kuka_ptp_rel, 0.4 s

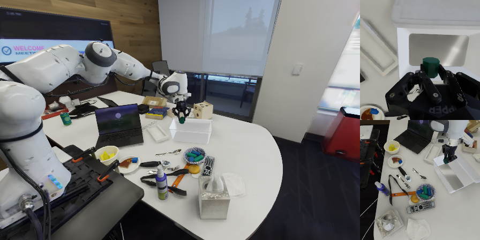R joints 16 69 -43 -69 53 125 123, 761 -133 173, 12 4 -99, 37 -93 1, 38. Camera -55 -627 654, 75 47 -46, 52 -85 -2

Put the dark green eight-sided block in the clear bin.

PTP_REL {A1 -2.10, A2 6.16, A3 1.54, A4 4.68, A5 1.32, A6 2.41, A7 -0.09}
GRIP(0.0)
